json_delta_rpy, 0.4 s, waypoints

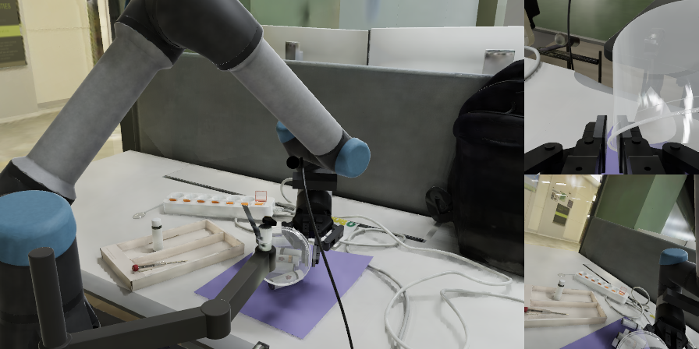R 416 -221 103, -84 -40 -37, -43 90 0, 8. Camera -352 -606 566, 79 51 -33, 54 -84 0

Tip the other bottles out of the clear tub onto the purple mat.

{"arm": {"position": {"x": 8.6, "y": -5.6, "z": 25.5}, "rotation": {"roll": 8.7, "pitch": -18.0, "yaw": -1.8}, "grip": 0.00}}
